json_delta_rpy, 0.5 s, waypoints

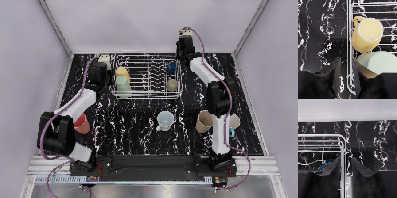R 593 -167 162, 86 -2 -51, -1 -100 1, 22. L 424 235 162, 86 -1 -51, -1 -100 -1, 23. Camera -174 12 952, 50 1 -86, 0 -100 -1

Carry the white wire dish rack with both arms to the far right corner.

{"right": {"position": {"x": 0.6, "y": 0.9, "z": -41.0}, "rotation": {"roll": 0.1, "pitch": 0.1, "yaw": -0.4}, "grip": 0.24}, "left": {"position": {"x": 6.5, "y": -3.0, "z": -41.5}, "rotation": {"roll": 0.0, "pitch": 0.3, "yaw": 0.1}, "grip": 0.28}}
